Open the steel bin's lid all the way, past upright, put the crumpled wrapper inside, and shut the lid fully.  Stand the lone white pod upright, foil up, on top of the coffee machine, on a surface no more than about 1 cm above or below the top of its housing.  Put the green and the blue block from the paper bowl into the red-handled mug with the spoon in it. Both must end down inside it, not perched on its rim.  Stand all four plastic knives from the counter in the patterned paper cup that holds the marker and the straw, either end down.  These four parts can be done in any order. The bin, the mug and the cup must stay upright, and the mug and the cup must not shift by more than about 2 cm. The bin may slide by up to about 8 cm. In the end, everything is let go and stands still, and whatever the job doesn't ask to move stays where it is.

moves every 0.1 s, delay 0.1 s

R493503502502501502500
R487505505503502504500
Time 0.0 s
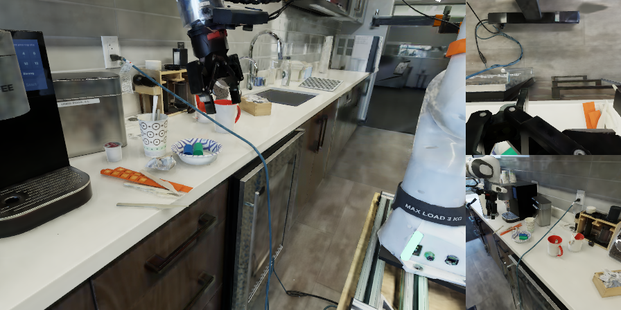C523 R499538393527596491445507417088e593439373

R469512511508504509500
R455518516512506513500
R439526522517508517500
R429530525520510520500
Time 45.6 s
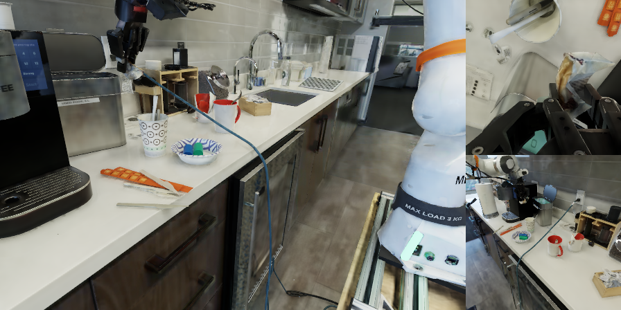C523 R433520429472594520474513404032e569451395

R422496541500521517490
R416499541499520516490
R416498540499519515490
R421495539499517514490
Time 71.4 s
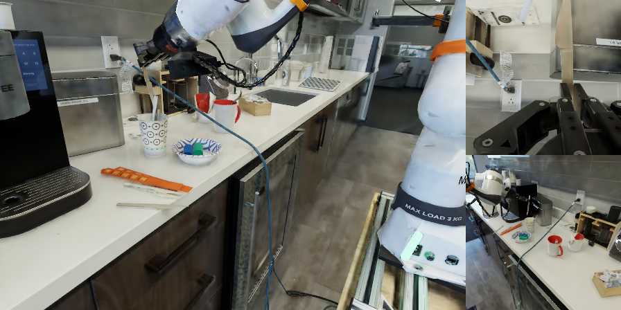C523 R442519439432545558437504423010e584442382

R484492518504503511491
R485489512502503509491
R487485507501503507491
R488483504501502506491
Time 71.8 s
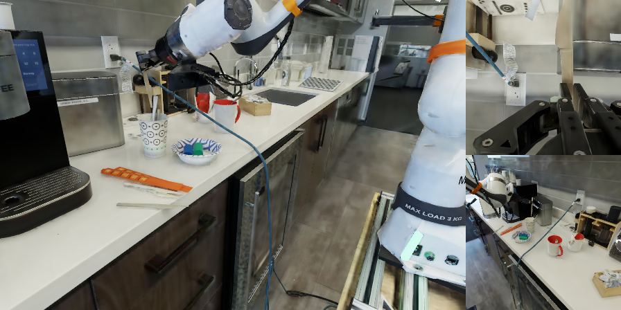C523 R440521444430538560436503423010e581443385

R489483503501502506491
R489484503501502505491
R491488503500502504491
R494493503
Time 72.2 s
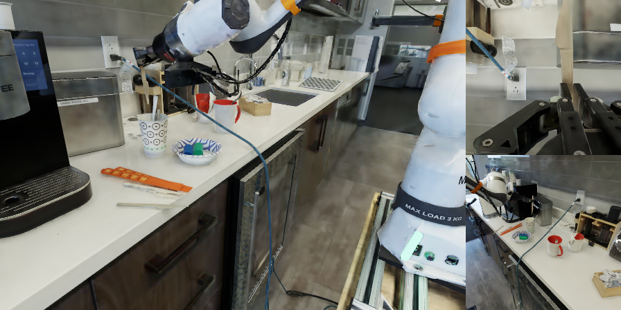C523 R439518444429535561435501424010e581443385

R498499503
R500502503
R501502502
R501501501
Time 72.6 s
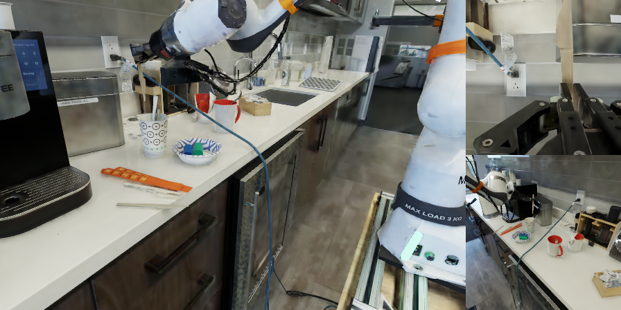C523 R437517444429534562434500425010e581443385

hold
hold
hold
hold
hold
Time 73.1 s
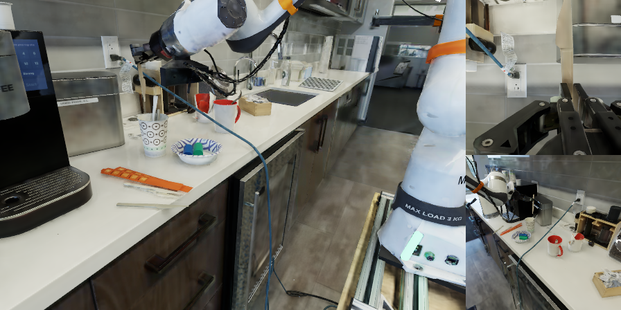C523 R437517445429534562434499425010e580444386

hold
hold
hold
R502503499
R502506499
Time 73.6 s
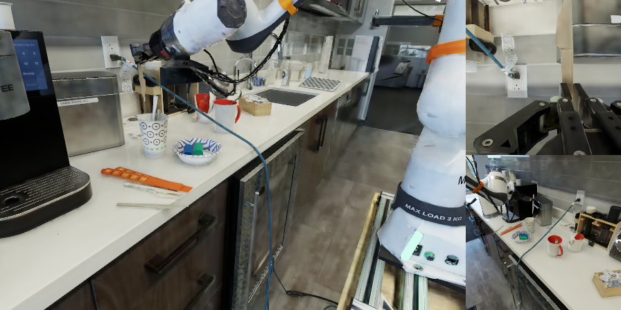C523 R437517445429535562434499425010e580444386

R503515499
R503524498
R504535497
R503541497
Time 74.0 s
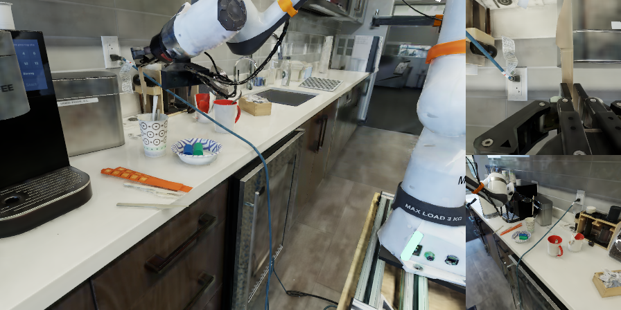C523 R438521445430536562434501425010e579444387

R503545496
R503546495
R502545494
R502544493
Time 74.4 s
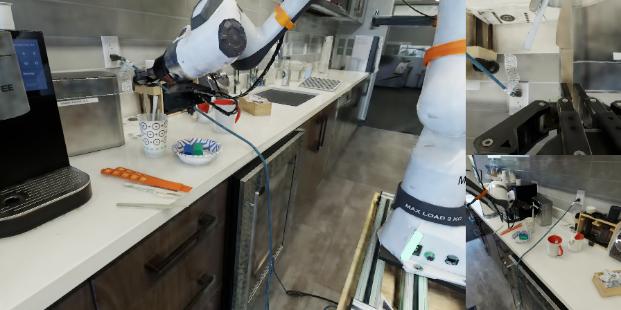C523 R439535444431536562433501425010e576446390

R501541493500499503491
R501538493500499503491
R500532493500499503491
R500526494501498503491
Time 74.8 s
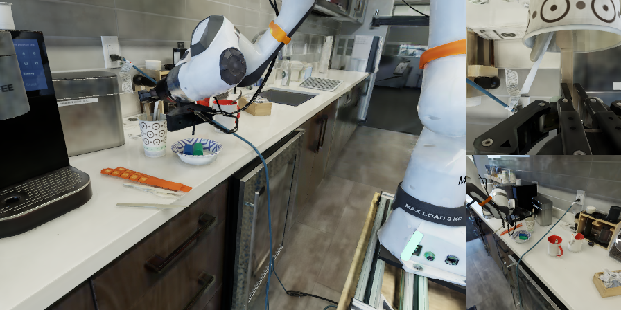C523 R440546444431536563433501426010e572449393

R499517494501498503491
R499511494500498503491
R499505494
R499502494
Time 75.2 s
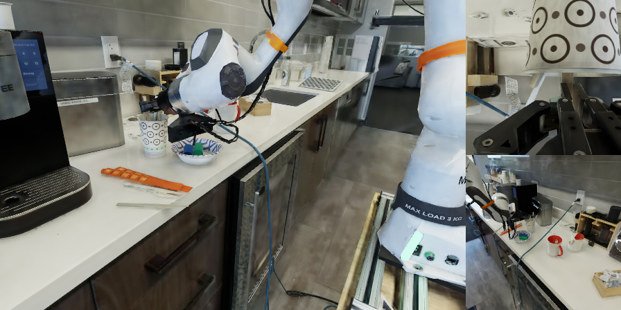C523 R440551444431536562433501426009e570450395

R499500494501499502517
R499501494501499502517
R499501494501499502517
R499501495501499502508
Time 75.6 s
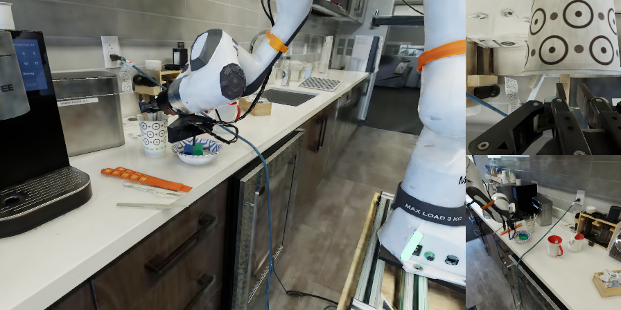C523 R440551443431536563433501426027e570451395

R500501496
R501501498
hold
hold
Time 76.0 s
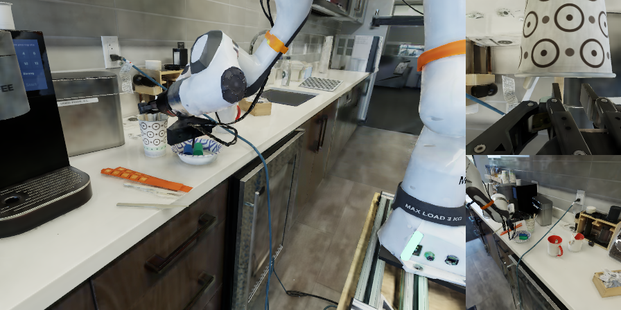C523 R440551442430534562434500425027e570451395

hold
hold
hold
hold
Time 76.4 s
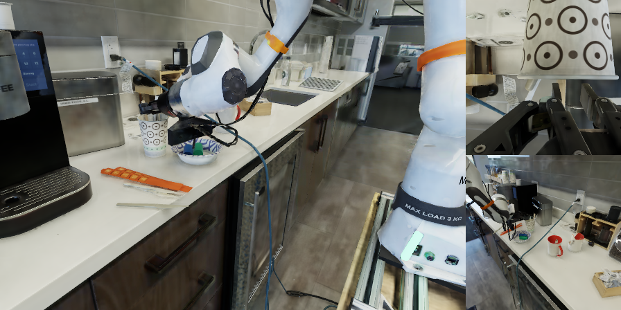C523 R440551442429534562434500425027e570450394

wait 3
R503496497
R506494495
R514485487
R523477480499500500500
R528471469497499496500
R532469461494498491500
R525476455491496483500
